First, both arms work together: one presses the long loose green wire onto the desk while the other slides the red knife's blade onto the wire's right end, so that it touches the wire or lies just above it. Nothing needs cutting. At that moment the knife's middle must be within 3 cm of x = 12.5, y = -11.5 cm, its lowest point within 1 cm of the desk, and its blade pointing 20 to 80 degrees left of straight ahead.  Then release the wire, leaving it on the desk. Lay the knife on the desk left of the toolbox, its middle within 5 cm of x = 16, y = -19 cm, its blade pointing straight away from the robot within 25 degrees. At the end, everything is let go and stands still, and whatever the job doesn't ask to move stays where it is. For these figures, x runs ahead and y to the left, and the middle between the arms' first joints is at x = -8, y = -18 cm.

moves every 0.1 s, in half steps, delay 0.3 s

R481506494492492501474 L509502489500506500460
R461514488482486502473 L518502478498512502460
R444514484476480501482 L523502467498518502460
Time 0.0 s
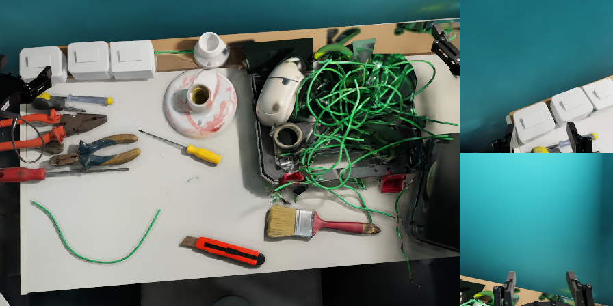C579 R583678333472527592596499529070e596696200 L416712327520558579597500475071e419703201

R434514481476474501500 L526502463498520502461
R434514481476474499500 L524506459496518504473
R438520480474476499500 L526506459496520504489
R437518478474476499500e546464539 L526506459498520502500
R439518476476476499500e544460540 L524506461498520502500
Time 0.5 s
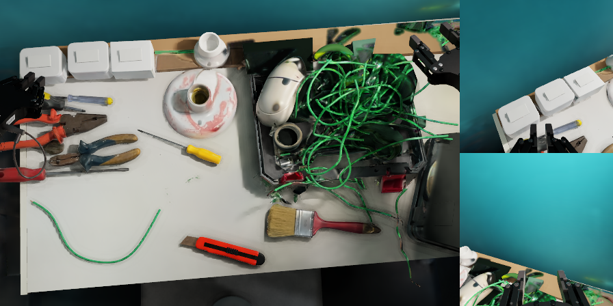C579 R571683329458543580590508544044e603693206 L422712320530559575593500463006e415701195

R443522474476476497500 L524506459496520502500
R441522472476476499500 L524506459496518502500
R441520472478478498500 L524508459498518502500
R441520470479478496500e548436539 L526508459498518502500
R448526469479478492500 L524508459496518502500
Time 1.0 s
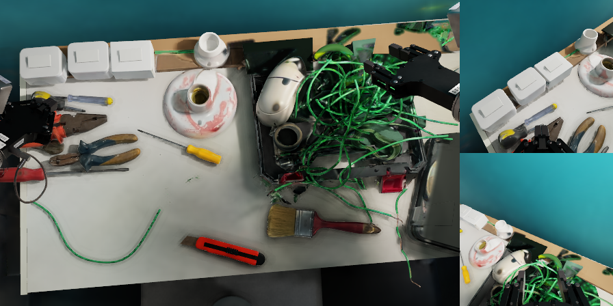C579 R554689321443560556578520559044e612684216 L429713310542562567584501446000e410696188

R450526469481480492500 L526508459498518502500
R448522467483480494500 L524508459498518504500
R450522463483478492500e519444548 L524510457496516502500e475468472
R452522463483480492500e515446551 L524508457498516502500e473466471
R454522467487482489500 L521512455498516504500
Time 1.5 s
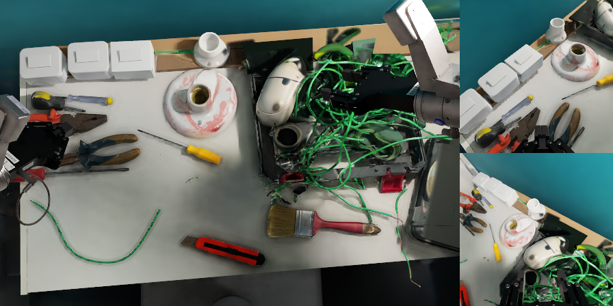C579 R537695311435570529565531569044e620671228 L436716299552564557573501432000e407691181

R452520463489480489500 L522512457496516502500
R451520459489480491500 L522512457496516502500
R455522458491480489500 L522512457498514502500e481466476
R455522456493480489500 L522512457498514502500e479462474
R457522456495480488500 L519516456498514502500
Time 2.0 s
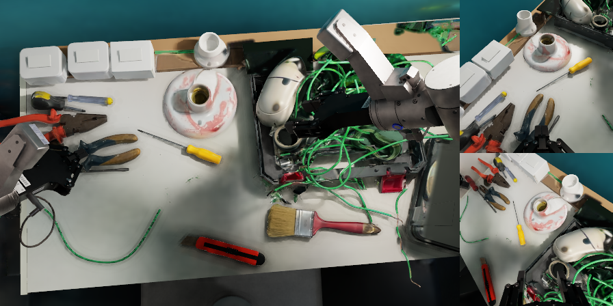C579 R524701300437578507554537575044e621662240 L442718289558565548563501422000e403685175

R457522452497480488500 L519514456498514502500
R458522448499480486500 L519514456498512502500
R460522446499480486500e475474549 L519514456498512502500e488464477
R462524446501480486500 L517516456498510500500e486462477
R464524445504482485500 L517518454496510502500
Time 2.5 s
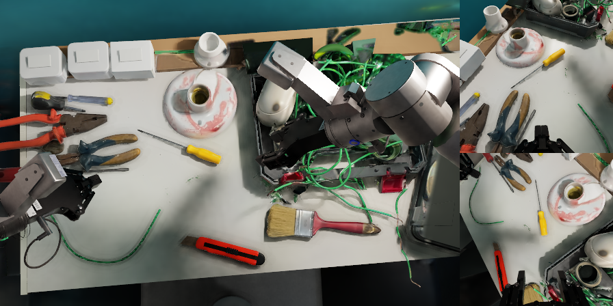C579 R514708288446584493545536581044e617657251 L448721278563567540553501415000e401678169

R465526439504482483500 L517518454496510500500
R467526437504482483500e459480549 L517516456498510500500
R469526439506482483500e455472551 L515520456498508500500
R474528440510482483500 L515520456498506500500e501468476
R478530440512482485500 L513520454498506500500e501466476
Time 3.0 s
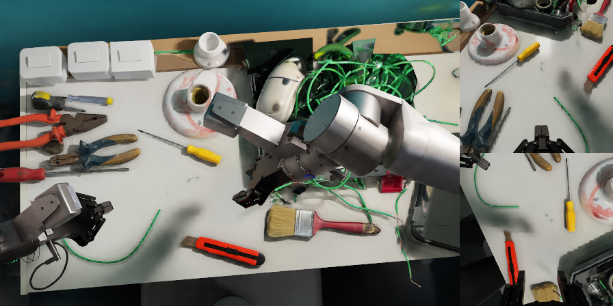C579 R506714275458590488538530587044e609654262 L452724269565568534546500411000e400672164

R482528442510484485500 L513520454498506500500
R488518459507490489500e456458537 L509514471
R491516469507492493500e459454532 L508512477
R497516476509492491500 L506510479
R497518472507492491500 L506510479
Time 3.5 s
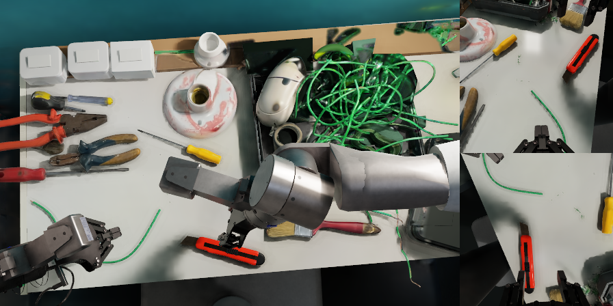C579 R500721261472596490530518594044e597650273 L455729259566568530542500409000e402665158

R495514476505494493500 L504508483
R498512480504496496500e469480515 L504508485500502500500
R499510486e475478513 L503506490
R501508490504498498500 L501506492
R499508490504498498500 L501506490
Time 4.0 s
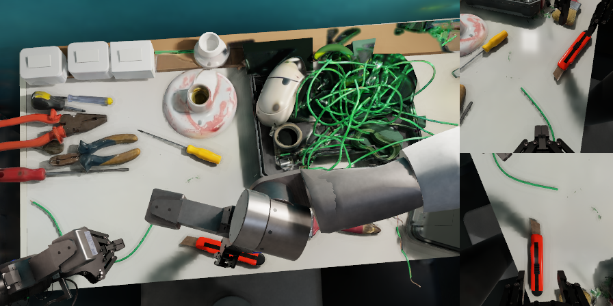C579 R498725254479598495526511596044e588644279 L456731254567568530541500409000e404663155

R499510488504498496500 L501506490
R501510488 L503506492
R501508492 L501504494
R502504496 L502502496
hold
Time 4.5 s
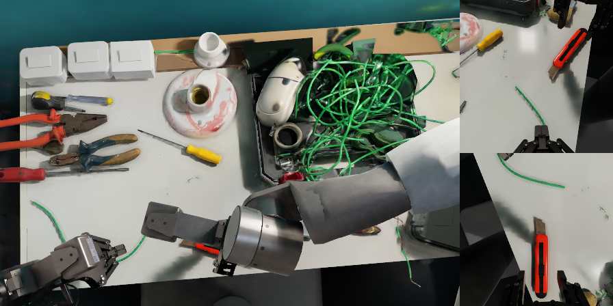C579 R498727253481598497526508596044e583642281 L456732252567568530541500409000e405662154

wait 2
R502518500 L512516503
R506534501 L525530507
R506526497 L521520506
R506526499 L515516504
R504528504 L511522505
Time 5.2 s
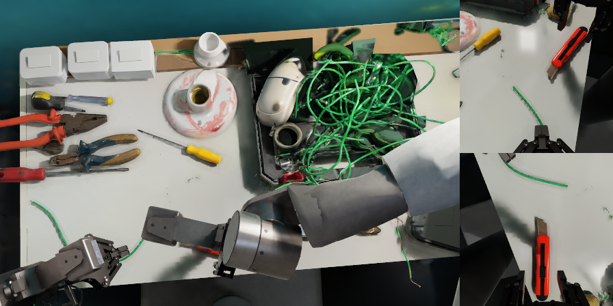C579 R498730252481598498525507597044e583644281 L458735252566569530541500409000e405662154

R506530501 L510522503
R504522500 L508516503
R504518500 L504510504
R502516502 L500506502
R502516502 L498506500
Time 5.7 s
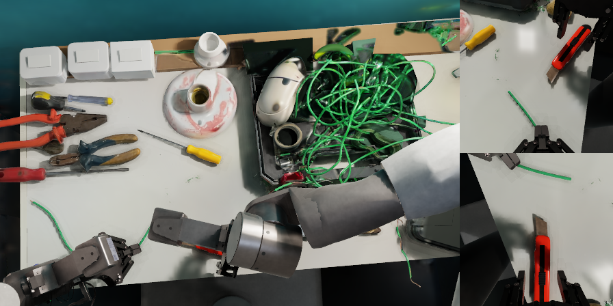C579 R499736252481598497525507597044e584648280 L461740253567568530541500409000e405666156

R502516502 L498506500
R502514500 L500504502
R500512502 L500506502
R500510502 L498508500
R500506502 L496508500
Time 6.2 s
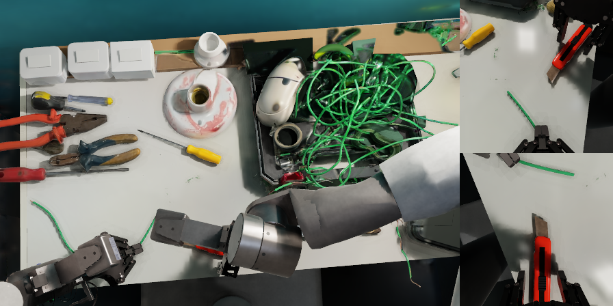C579 R500740252481598497525507597044e584650279 L462741253567568530541500409000e405667157

R500504500 L496508498
R502504500 L496506498
R502504500 L496506498
R502504500 L496506498
R502504500 L496506498
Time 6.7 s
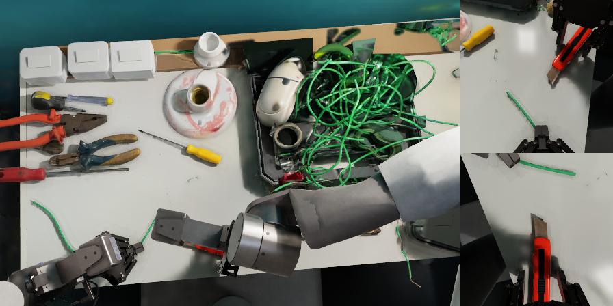C579 R500741252481598497525507597044e584651279 L462741253567568530540500408000e405667157

R502504500 L496506498
R502504500 L496506498
R502504500 L496506498
R502504500 L496506498
R502504500 L496508498
R502504500 L496506498
R502504500 L496506498
R502504500 L496506498
R502504500 L496506498
R502504500 L496508498
R502504500 L496508498
R502504500 L496506498
R502504500 L496506498
R502504500 L496508498
R502504500 L496508498
R502504500 L494506499
R502504500 L494506497
R502504500 L494508497
R502504500 L494508499
R502504500 L494506499
R502504500 L494506497
R502504500 L496508496
R502504500 L496508498
R502504500 L494506499
R502504500 L494506497
R502504500 L494506497
R502504500 L496508498
R502504500 L496508498
R502504500 L494506497
R502504500 L494506497
R502504500 L494508497
R502504500 L496508498
R502504500 L496506498
R502504500 L494506497
R502504500 L494508497
R502504500 L496508496
R502504500 L496506496
R502504500 L494506499
R502504500 L494508499
R502504500 L496508496
R502504500 L494506497
R502504500 L494506499
R502504500 L496508496
R502504500 L496508496
R502504500 L494506499
R502504500 L494506499
R502502500500502500460 L496508496
R502500500500502500460 L496508496
R502498500500500498469 L494506497
R500498500500500500477 L494506497
R487494507502506498477 L496508496
R477488512500514496477 L496508498
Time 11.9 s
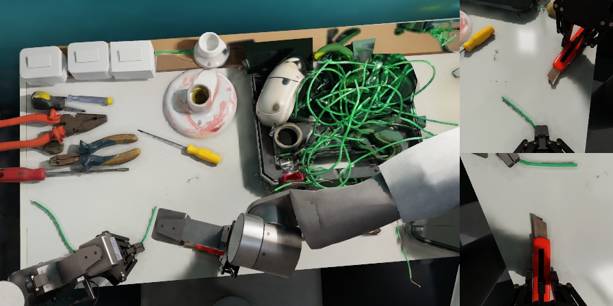C579 R500741252481598497526508596023e583651279 L462741253567567530540500409000e405667157

R460488520500522498490 L496506498
R453492527500528496490 L496506496
R450494525500528496490 L494508497
R452496523500524496490 L494508497
R467496516500516498490 L496506496
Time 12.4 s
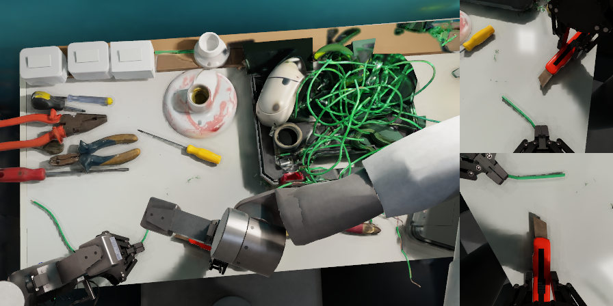C579 R496740254484599498538508592023e578651281 L462741253567568530540500409000e405667157

R473496513500514498490 L496506496
R475498511498514498490 L494508499
R475498513500512500490 L494508499
R481498510500512500490 L494508497
R485498508500510498490e480490504 L494506497
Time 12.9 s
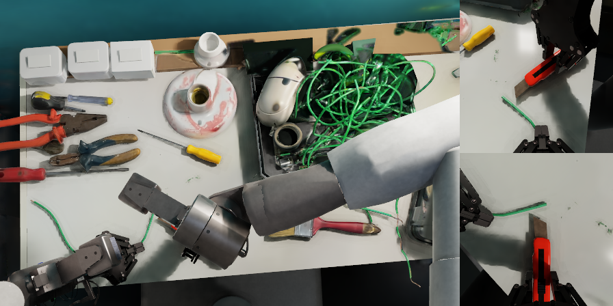C579 R486739258488599499555507583023e568652282 L462741253567567530540500409000e405667157

R487498507500506498490e482488504 L494506497
R489502509500504500490 L496508496
R491506507500506500490 L496508498
R494506505 L496508498
R498504502 L494506497
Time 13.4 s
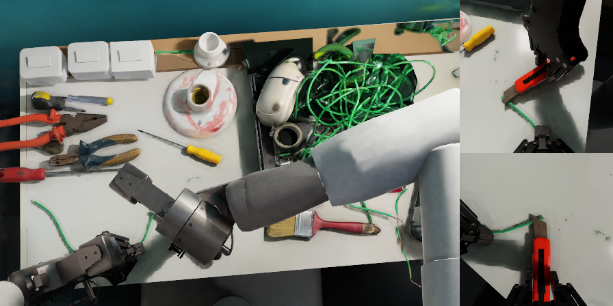C579 R483739260489599500560507579023e563652283 L462741253567567530540500409000e405667157

R500504502 L494506497
L494508497
L496508496
L496508496
L496506498
